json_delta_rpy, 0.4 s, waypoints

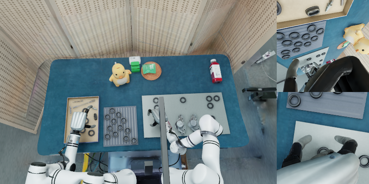R 346 -44 80, -8 37 -92, 99 17 -2, 55, tips 24 92 124, 19 137 143, -2 80 88, -16 86 79, -35 85 78. L 360 317 178, 40 -61 -68, 90 12 42, 102, tips -9 63 143, -4 154 153, 10 74 84, 22 85 73, 39 88 65. Camera 58 49 1342, 36 -2 -93, -4 -100 0

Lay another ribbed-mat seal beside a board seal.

{"right": {"position": {"x": -48.1, "y": 141.4, "z": -36.6}, "rotation": {"roll": 2.7, "pitch": -0.9, "yaw": 17.8}, "grip": 0.58, "thumb": {"thumb_x": -0.1, "thumb_y": 0.7, "thumb_z": -0.8}, "index": {"index_x": 0.0, "index_y": -0.1, "index_z": 0.0}}, "left": {"thumb": {"thumb_x": 0.0, "thumb_y": -0.1, "thumb_z": 0.0}}}
